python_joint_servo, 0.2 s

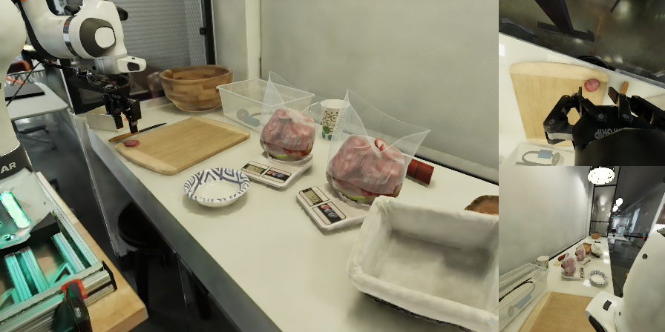R joints 48 12 -10 -150 5 164 21, 342 261 73, 0 1 -100, -21 98 1, 67. Camera 1 -667 416, 59 66 -47, 73 -68 -3
arm.servo_j([0.832, 0.216, -0.169, -2.626, 0.081, 2.856, 0.369])
arm.gripper.move(0.067)

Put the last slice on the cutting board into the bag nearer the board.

arm.servo_j([0.827, 0.231, -0.178, -2.601, 0.072, 2.837, 0.374])
arm.gripper.move(0.066)
